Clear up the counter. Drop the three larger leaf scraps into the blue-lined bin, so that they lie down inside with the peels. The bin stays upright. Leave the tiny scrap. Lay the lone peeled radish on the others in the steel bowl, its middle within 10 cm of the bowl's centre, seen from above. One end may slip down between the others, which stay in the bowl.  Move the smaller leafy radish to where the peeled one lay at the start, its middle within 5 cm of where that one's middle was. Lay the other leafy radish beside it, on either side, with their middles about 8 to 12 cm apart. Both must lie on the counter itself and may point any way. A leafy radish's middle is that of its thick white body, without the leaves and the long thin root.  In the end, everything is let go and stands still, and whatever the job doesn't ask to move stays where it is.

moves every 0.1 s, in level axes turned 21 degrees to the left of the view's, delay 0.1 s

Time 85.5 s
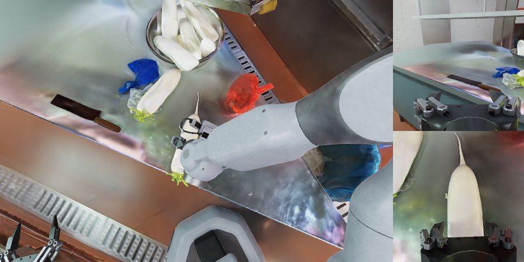C560 R518661340498591540576528441076e573519296 L409617317515527595599498485090e415627162

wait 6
R501487495
R501475489
R498467492499499499500
R497467497498498498500
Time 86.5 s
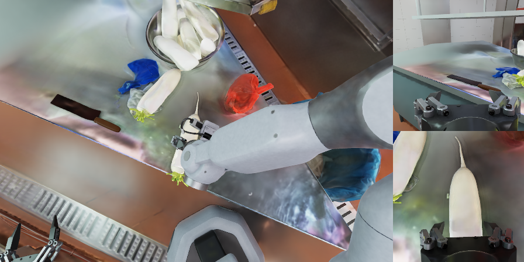C560 R518653337499592540576526441076e574515293 L409617317515527595599498485090e415627162

R494469514497500500513
R493472526496503502513
R493478536497506503509
R493484537498506504500
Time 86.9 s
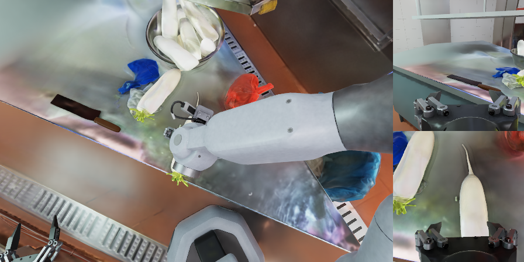C560 R515643345499594535574524437089e575510289 L409617317515527595599498485090e415627162

R494491536497506505500
R494494535497506505500
R495494537498506505500
R495494536498506504500
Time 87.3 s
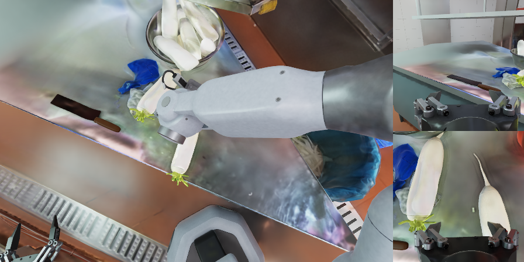C560 R513640359495595531568526431089e574514292 L409617317515527595599498485090e415627162

R496495536498506504500
R496496536499505505500
R498497536500505505500
R499498536500504504500
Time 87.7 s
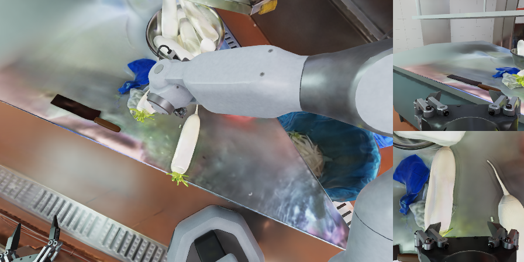C560 R511638374492595530560529426089e573519296 L409617317515527595599498485090e415627162

R499499522500502502500
R500500519500502503500e503513507
R499501519500502503500e504514508
R501501517500503502500
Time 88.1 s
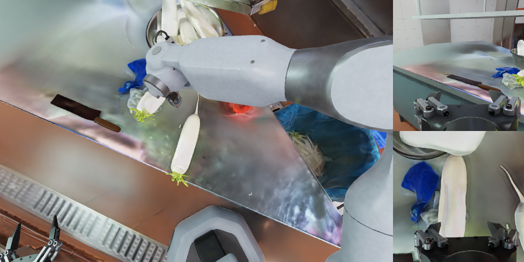C560 R511638383489594531557531424089e572523299 L409617317515527595599498485090e415627162

R499500514500502502500
R499501513500501502500
R500502512500501502500
R499504508500501502500
